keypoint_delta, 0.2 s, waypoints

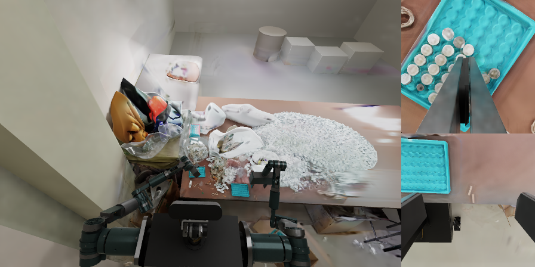R 430 1155 529, 2 100 -2, 100 -2 0, 80. L -6 1248 685, 27 94 19, 58 0 -82, 0. Camera 1278, 2 75 66, 100 -3 0

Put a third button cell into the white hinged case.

R500500500 L498505499501500500501500500
